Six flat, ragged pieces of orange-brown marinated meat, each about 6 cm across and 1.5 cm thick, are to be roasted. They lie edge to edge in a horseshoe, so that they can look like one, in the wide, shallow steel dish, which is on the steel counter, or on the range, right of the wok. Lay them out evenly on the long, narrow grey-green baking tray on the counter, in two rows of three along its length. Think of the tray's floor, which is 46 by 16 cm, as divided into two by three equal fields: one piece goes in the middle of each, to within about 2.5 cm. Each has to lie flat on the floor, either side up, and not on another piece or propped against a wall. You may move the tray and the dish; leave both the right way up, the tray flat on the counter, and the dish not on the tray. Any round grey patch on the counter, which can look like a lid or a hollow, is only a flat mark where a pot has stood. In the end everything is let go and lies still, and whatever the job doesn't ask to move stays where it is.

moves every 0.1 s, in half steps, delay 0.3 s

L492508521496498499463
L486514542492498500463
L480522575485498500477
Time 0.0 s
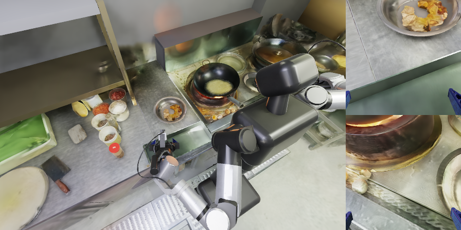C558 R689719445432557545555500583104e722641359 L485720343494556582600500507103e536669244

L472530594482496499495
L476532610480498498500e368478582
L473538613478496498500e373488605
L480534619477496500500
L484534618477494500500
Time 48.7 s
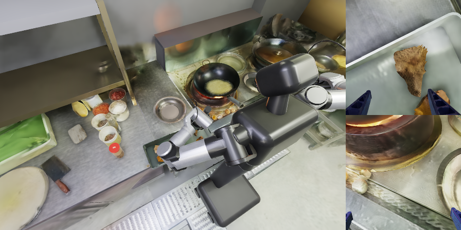C558 R689719445432557545555500583104e722641359 L534744372500595531600499501061e494679302

L421468423490480499500
L437474438492484500500
L451482452491488502500e514436460
L476492474496494501500e511482478
L492498491
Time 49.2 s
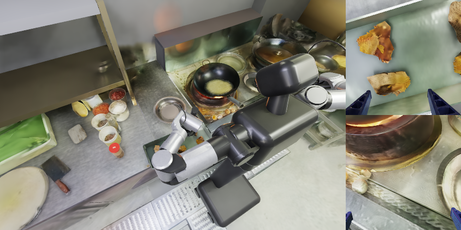C558 R689719445432557545555500583104e722641359 L515735352497598520598499518061e490653283

hold
hold
hold
hold
hold
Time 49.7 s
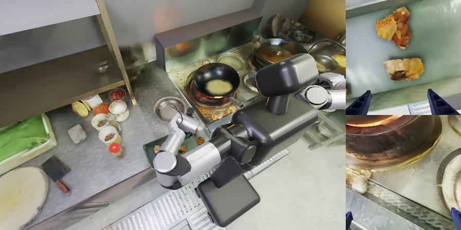C558 R689719445432557545555500583104e722641359 L510733347496598517598500522061e492646279

hold
hold
hold
hold
hold
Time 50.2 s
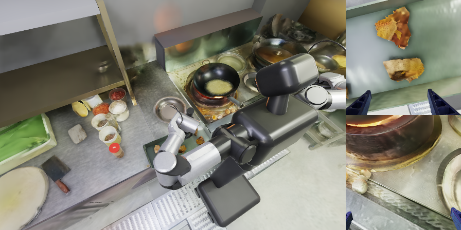C558 R689719445432557545555500583104e722641359 L510733347496598517598500522061e492646279

hold
hold
hold
hold
hold
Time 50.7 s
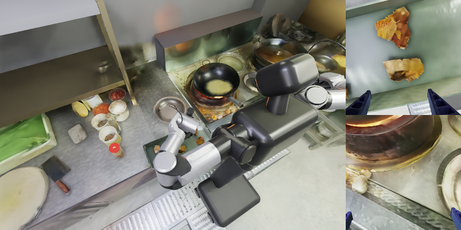C558 R689719445432557545555500583104e722641359 L510733347496598517598500522061e492646279

done
